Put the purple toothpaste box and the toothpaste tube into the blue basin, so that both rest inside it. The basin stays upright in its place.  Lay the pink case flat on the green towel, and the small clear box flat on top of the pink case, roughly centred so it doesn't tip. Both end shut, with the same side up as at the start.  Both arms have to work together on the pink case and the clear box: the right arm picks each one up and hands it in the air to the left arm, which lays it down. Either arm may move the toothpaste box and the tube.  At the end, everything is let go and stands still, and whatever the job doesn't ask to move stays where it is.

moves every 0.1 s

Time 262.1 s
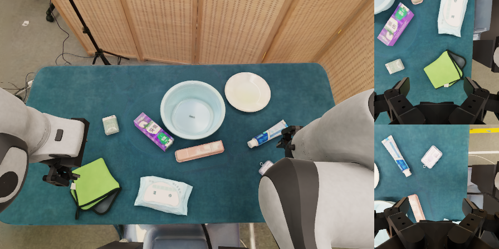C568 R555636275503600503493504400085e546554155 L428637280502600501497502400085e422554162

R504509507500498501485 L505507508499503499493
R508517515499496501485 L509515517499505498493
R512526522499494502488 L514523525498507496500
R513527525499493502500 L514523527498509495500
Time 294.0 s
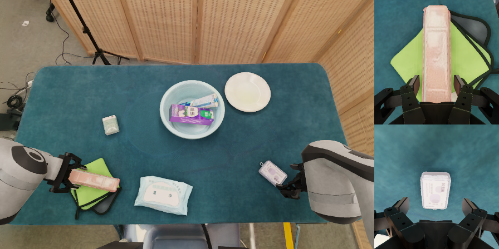C568 R583699277473593526432500427085e558549209 L397706278533594493479500402055e417552227

R501531501 L500500499500500500520
R501524502 L500499499500500500512
R500520501 L500498499
R500515501 L500485500
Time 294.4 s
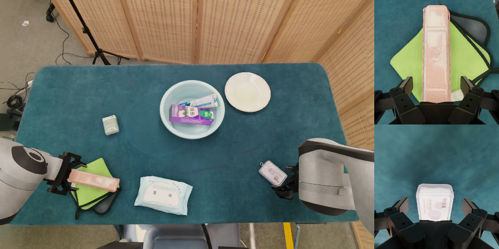C568 R583711277473593525431500428085e566554220 L397706278533594493479500402075e417552225

R501512502 L501473500
R501506501501500500460 L501462499
R501502501500500500460 L501462497
R501499500500500500460 L500468498
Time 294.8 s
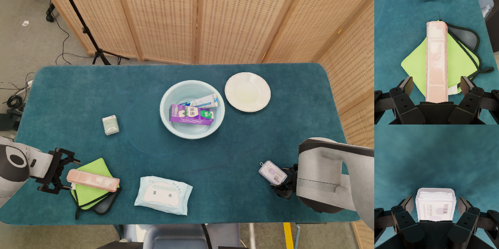C568 R583713277473593526431500428071e568555223 L397693278534594493479500402075e415548211

R500499500500500500460 L500470499
R500500500500500500460 L500472499
R500500499500500500460 L500482499
R500500500500500500460 L500493499
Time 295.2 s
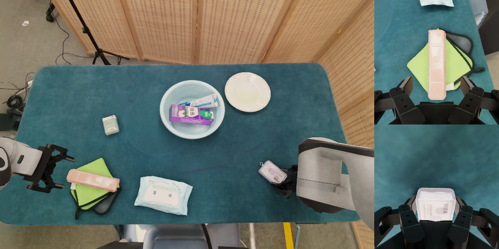C568 R583713277473593526431500428057e567555223 L397682278534594493480500402075e414547199

R500500500500500500460 L501503499
L501502500
hold
hold
R500488500
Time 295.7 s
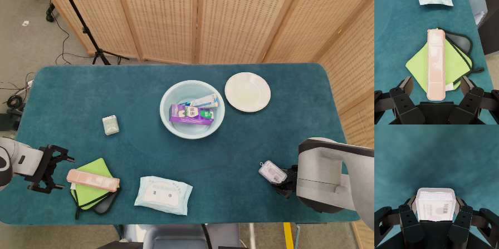C568 R583713277473593526431500428057e568555223 L397683277533594493479500402075e414547199

R500476500
R498466500
R495470498
R495478498
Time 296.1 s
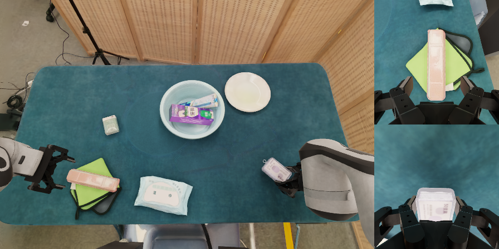C568 R582701278473593526431501428057e559550211 L397683277533594493479500402075e414547199

R497483499
R499488500
R497490499
R496492499
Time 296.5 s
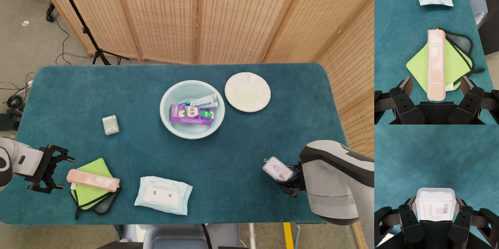C568 R581696277473593526431500428057e556548206 L397683277533594493479500402075e414547199

R496491500
R496492500
R496493500
R496493500
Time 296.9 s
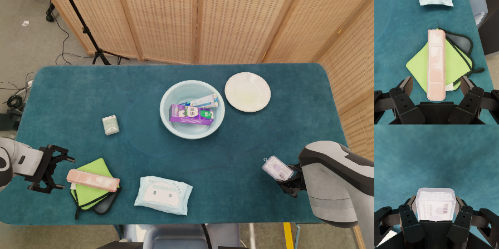C568 R580693278473593526431500428057e553547203 L397683277533594493479500402075e414547199

R496492500
R497495499
R499498499
hold
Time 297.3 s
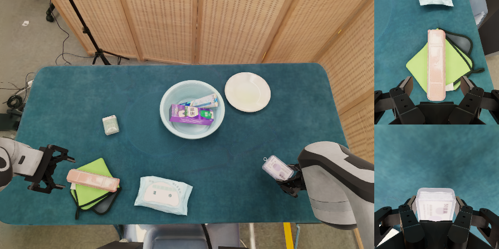C568 R580691277473593526431500428057e551547201 L397683277533594493479500402075e414547198

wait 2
R489498501500498501490 L510498501500499500510
R478497502500495501490 L520496502500499500510
R467495502500492500490 L530494502500498500506
R464494502500492499490 L532494502500497500500
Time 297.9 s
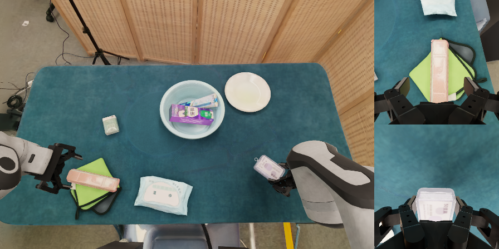C568 R570690278471593523438500422057e549547199 L406681278534594494481500402085e414547195

R470494501500493500490 L527495502
R471494502500493500490 L528494502500498500500
R469495502500492500490 L530493503500497500500
R465495502500491500490 L533493502500497500500
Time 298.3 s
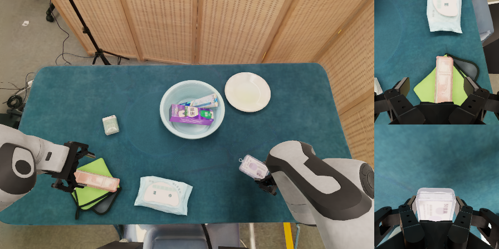C568 R557688279468593519448500415057e545546195 L418678279535594495485501401085e415547190

R464494501500492500490 L533493502500497500500
R466493501501492500490 L532494502499497499500
R466494502501491500490 L532493503
R465494502500491500490 L533493502500497500500
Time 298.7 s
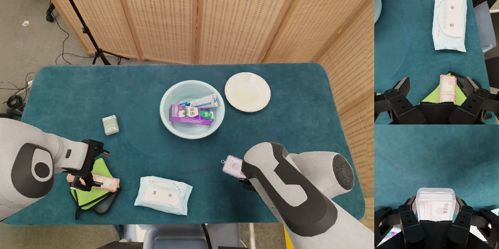C568 R543686280466593515460500409057e541546192 L432676280536593496488500401085e416547187

R465494502500492501490 L533493502500497500500
R466494503500492500490 L533493501500497500500
R465494502500492500490 L532494502500497500500
R465494502500491500490 L532493504500497500500
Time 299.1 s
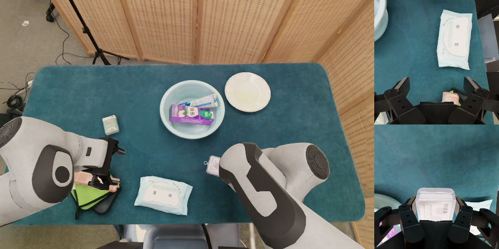C568 R529684281464593511472500404057e539547190 L445673281536593498492500400085e416547185

R467494502500491500490 L533493502
R467494502500491500490 L532493503500497500500
R465495502500491500490 L533493504500496500500
R465495503500492500490 L533494503
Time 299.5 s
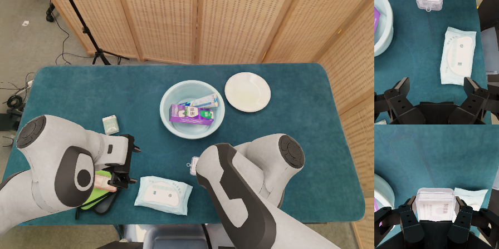C568 R514681281463593506485500401057e538547190 L459670281537593499496501400085e417547185

R469496503499493500490 L530494502499498500500
R475497502499494500490 L524495503
R479497502500494500490 L519497503500498500500
R483498502500495500490 L516498502
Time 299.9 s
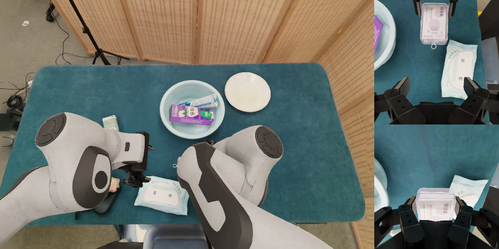C568 R504680282463593502494500400057e538547192 L468668282537593500498500400085e418547186

R488499501 L512499501
R491499501500498500490 L510499501
R491499501 L508499502499499500500
R490498501500498500490 L508499502
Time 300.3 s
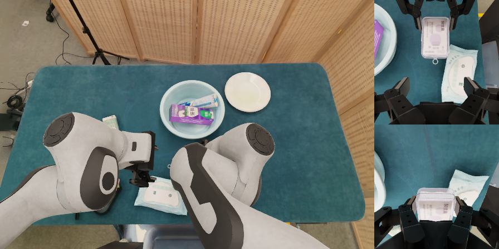C568 R501679282463593501497500400057e538547193 L471667282538593500499500400085e419547187

R492499501 L508499502
R493499501500498500490 L508499502
R492500501 L508500501500499500500
R493499501 L506500501
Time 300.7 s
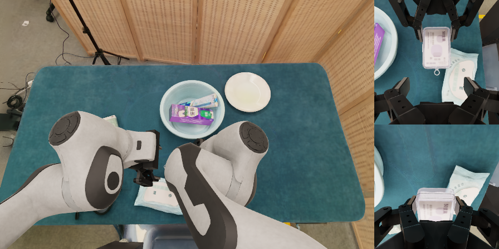C568 R497679282463593500499500400057e538547194 L475667282538593500500500400085e419547188

R497500501 L503500501
hold
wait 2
L508507500
L516513500
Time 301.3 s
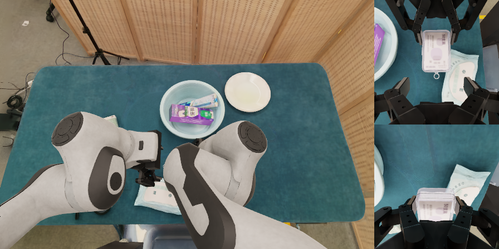C568 R497679283463593500499500400057e538547194 L476668282538593500500500400085e420547189

L521519500
L520520502
L513517502
L510516501
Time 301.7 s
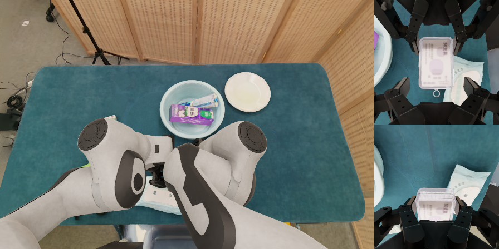C568 R497679283463593500499500400057e538547194 L483676282537593500500500400085e425546198

L507512500
L505509500
L503504501500501499460
L501501501500501499460
